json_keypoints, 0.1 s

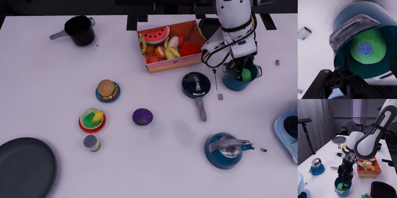R 637 231 78, 17 45 -88, -73 66 19, 69. Camera 1074 -137 721, -45 0 -89, 1 100 0
{"arm": {"points": [616.1, 176.9, 183.4, 669.2, 201.9, 69.7, 604.5, 260.0, 86.8]}}

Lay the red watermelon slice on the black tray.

{"arm": {"points": [620.4, 172.1, 219.7, 672.7, 197.3, 105.7, 608.2, 255.3, 123.3]}}
